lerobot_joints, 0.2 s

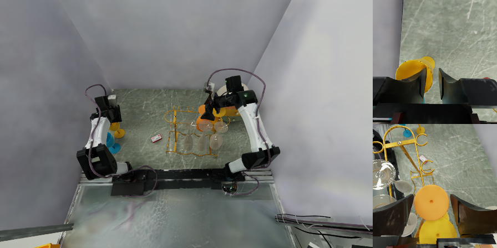R joints 14 83 100 -71 -47 -45, 273 -128 337, 22 81 -54, 96 -27 -1, 87. L joints 15 77 59 -32 2 7, 330 399 164, 64 14 -75, 16 -99 -4, 27. Camera -193 1 961, 52 -4 -85, -2 -100 4
{"right_j1.pos": 13.6, "right_j2.pos": 83.5, "right_j3.pos": 100.0, "right_j4.pos": -70.8, "right_j5.pos": -47.5, "right_j6.pos": -44.6, "right_grip.pos": 100, "left_j1.pos": 15.5, "left_j2.pos": 76.6, "left_j3.pos": 59.4, "left_j4.pos": -32.2, "left_j5.pos": 1.6, "left_j6.pos": 7.3, "left_grip.pos": 31}

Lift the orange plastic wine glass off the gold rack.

{"right_j1.pos": 13.6, "right_j2.pos": 83.5, "right_j3.pos": 100.0, "right_j4.pos": -70.8, "right_j5.pos": -47.5, "right_j6.pos": -44.6, "right_grip.pos": 100, "left_j1.pos": 15.6, "left_j2.pos": 72.9, "left_j3.pos": 59.3, "left_j4.pos": -32.5, "left_j5.pos": 1.4, "left_j6.pos": 7.0, "left_grip.pos": 32}
